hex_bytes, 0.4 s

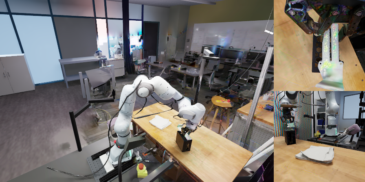R 432 825 936, -7 96 26, -98 -2 -21, 42. Camera 1000, 0 40 92, 100 0 0

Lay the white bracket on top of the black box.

80580C7FE7FE80D806FAD
